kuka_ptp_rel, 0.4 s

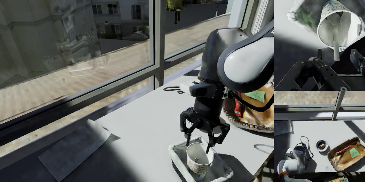R joints 61 -5 -48 -149 28 145 -107, 419 155 178, -3 35 -93, -99 -11 -1, 55. Camera 333 551 649, 51 -65 -56, -81 -58 -6

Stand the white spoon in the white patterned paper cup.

PTP_REL {A1 -7.79, A2 -7.99, A3 6.00, A4 2.68, A5 -8.14, A6 -9.12, A7 7.15}
GRIP(87.4)
